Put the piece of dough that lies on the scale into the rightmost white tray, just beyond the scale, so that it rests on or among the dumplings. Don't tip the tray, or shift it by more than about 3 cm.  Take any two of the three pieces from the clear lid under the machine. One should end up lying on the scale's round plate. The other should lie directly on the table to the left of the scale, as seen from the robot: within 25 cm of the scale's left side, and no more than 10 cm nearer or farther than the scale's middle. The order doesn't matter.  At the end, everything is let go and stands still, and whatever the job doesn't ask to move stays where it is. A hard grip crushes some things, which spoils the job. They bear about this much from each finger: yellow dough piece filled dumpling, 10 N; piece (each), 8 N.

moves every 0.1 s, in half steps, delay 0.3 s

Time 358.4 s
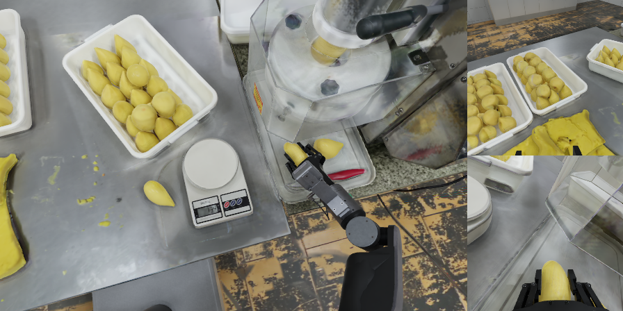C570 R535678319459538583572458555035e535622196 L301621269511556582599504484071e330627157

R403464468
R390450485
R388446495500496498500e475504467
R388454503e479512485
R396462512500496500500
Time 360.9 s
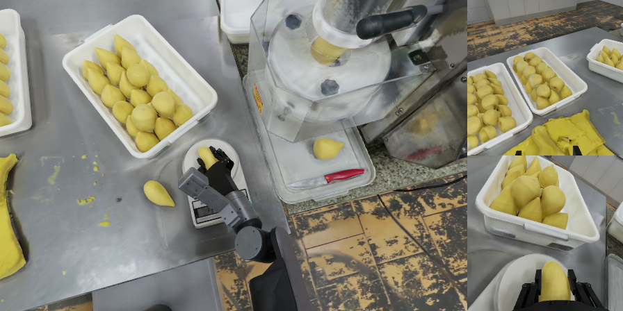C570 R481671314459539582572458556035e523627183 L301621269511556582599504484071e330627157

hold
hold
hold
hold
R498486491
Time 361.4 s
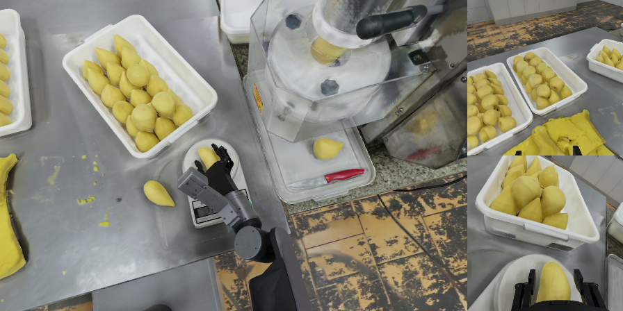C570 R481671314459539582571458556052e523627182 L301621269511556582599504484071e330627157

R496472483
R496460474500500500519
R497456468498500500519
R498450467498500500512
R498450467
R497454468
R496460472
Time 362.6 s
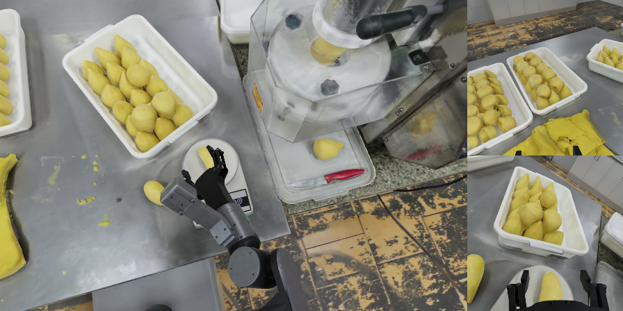C570 R478652304458540582571458556070e523618171 L301621269511556582599504484071e330627157

hold
hold
hold
hold
hold
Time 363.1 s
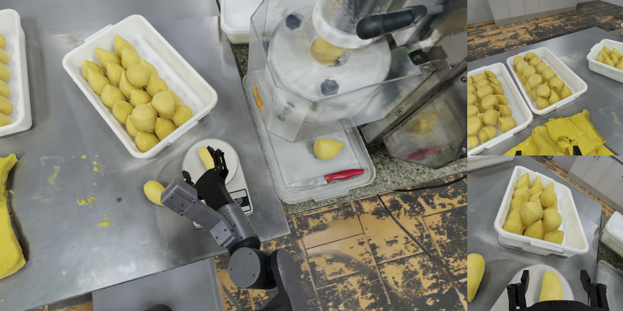C570 R478652304459540582571458556070e523618171 L301621269511556582599504484071e330627157

hold
hold
hold
hold
hold
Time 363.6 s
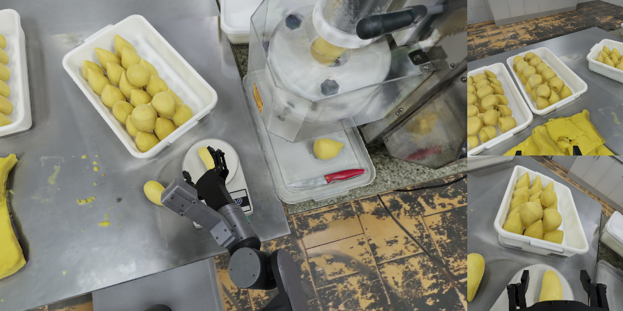C570 R478652304459540582571458556070e523618171 L301621269511556582599504484071e330627157

hold
hold
hold
hold
hold
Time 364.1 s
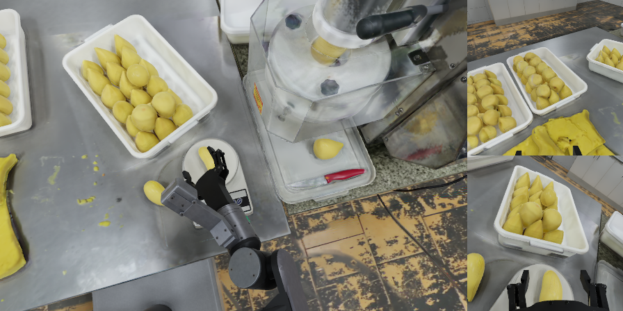C570 R478652304459540582571458556070e523618171 L301621269511556582599504484071e330627157

done
